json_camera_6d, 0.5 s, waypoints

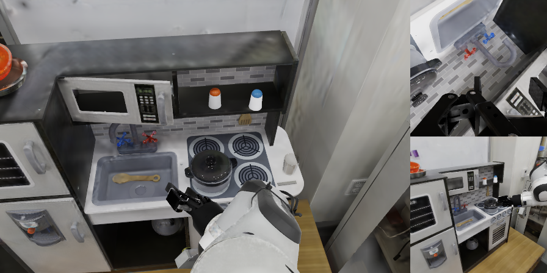R -64 131 828, -57 -38 73, -68 -27 -68, 61. Camera 858, 0 -67 -74
{"arm": {"position": [-0.064, 0.131, 0.828], "rotation": [-0.458, 0.883, 0.105, -0.681, -0.273, -0.680], "gripper": 0.061}}

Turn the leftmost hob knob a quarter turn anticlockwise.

{"arm": {"position": [-0.023, 0.246, 0.940], "rotation": [-0.898, 0.428, 0.106, -0.365, -0.588, -0.722], "gripper": 0.060}}
